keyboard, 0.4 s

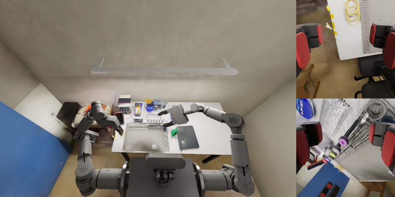R 153 1123 616, -60 78 18, 41 49 -77, 106. L -318 1085 459, 8 100 -1, 97 -8 -22, 106. Camera 1219, 0 78 63, 100 0 0

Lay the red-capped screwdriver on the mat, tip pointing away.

R> x1 L> d66 r1 w19 i1 e16 l8
